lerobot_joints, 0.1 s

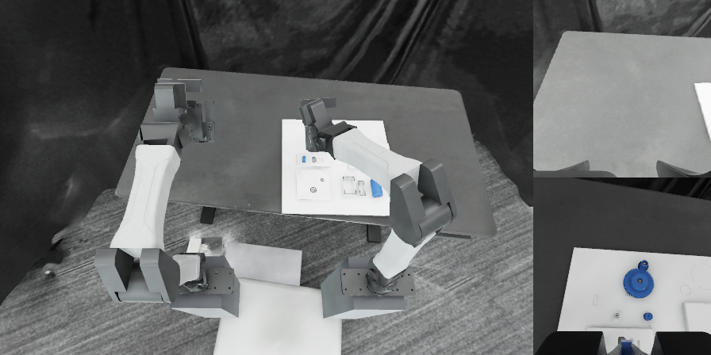R joints 29 100 72 -24 23 18, 393 -95 102, 68 -7 -73, 1 -99 11, 9. L joints 0 73 72 -41 0 1, 342 248 229, 75 -1 -66, -2 -100 -1, 74. Camera -131 50 871, 47 1 -88, 1 -100 -1
{"right_j1.pos": 28.9, "right_j2.pos": 99.6, "right_j3.pos": 71.8, "right_j4.pos": -24.5, "right_j5.pos": 23.1, "right_j6.pos": 17.9, "right_grip.pos": 12, "left_j1.pos": -0.3, "left_j2.pos": 73.0, "left_j3.pos": 72.3, "left_j4.pos": -40.7, "left_j5.pos": 0.5, "left_j6.pos": 1.0, "left_grip.pos": 100}

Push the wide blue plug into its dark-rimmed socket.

{"right_j1.pos": 29.4, "right_j2.pos": 102.5, "right_j3.pos": 72.9, "right_j4.pos": -26.3, "right_j5.pos": 25.0, "right_j6.pos": 20.0, "right_grip.pos": 0, "left_j1.pos": -0.3, "left_j2.pos": 73.0, "left_j3.pos": 72.3, "left_j4.pos": -40.7, "left_j5.pos": 0.5, "left_j6.pos": 1.0, "left_grip.pos": 100}
